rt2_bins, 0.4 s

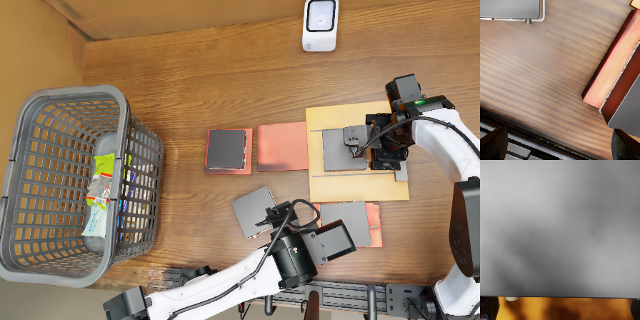R 352 -137 24, -1 31 -95, 100 4 0, 87. L 107 36 101, 5 2 -100, 45 -89 0, 68. Camera 145 -11 858, 21 24 -95, 4 -97 -24

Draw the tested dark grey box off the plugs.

0 129 127 128 128 128 128 40 128 128 128 128 128 128 85
